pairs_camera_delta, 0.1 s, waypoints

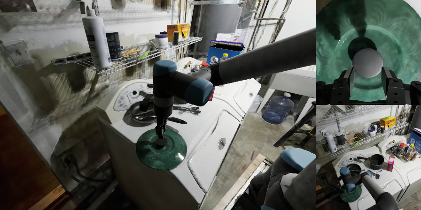R 18 117 601, -1 82 57, 25 -55 80, 35. Camera 537, 1 -82 -57

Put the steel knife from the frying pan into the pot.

position x=-1 y=-9 z=+9 rotation rx=+0.2 ry=+0.1 rz=+0.0 grip=+1
